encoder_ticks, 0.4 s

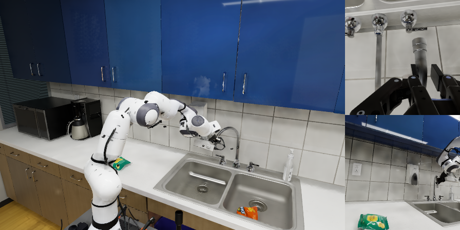R joints -26 22 8 -106 63 172 -74, 724 -293 247, 76 -10 -65, 14 99 2, 25. Camera -575 -641 837, 85 44 -29, 46 -89 0
1748,2297,2139,839,2769,4009,1207,25

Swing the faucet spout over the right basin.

1755,2314,2137,853,2765,4031,1212,25
